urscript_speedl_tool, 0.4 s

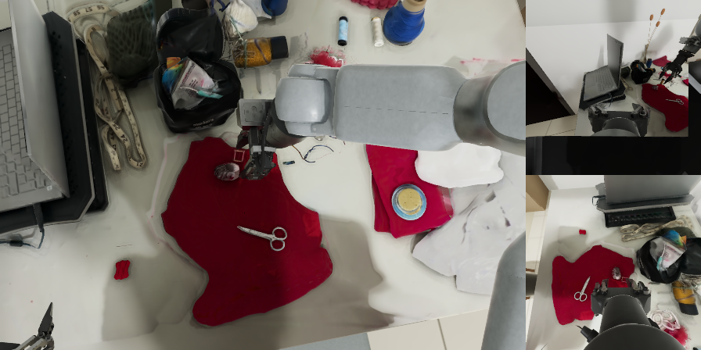R -39 1125 326, -34 94 -3, -10 0 99, 55. L -365 1007 66, 6 59 80, 100 1 -8, 89. Camera 1215, 0 97 26, 100 0 0

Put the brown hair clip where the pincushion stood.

speedl(in_tool([0.014, 0.003, 0.048, 0.06, -0.01, -0.17]), a=5) # right
rq_move(102) # right
speedl(in_tool([0.000, 0.000, 0.000, 0.00, 0.00, 0.00]), a=5) # left
rq_move(0) # left
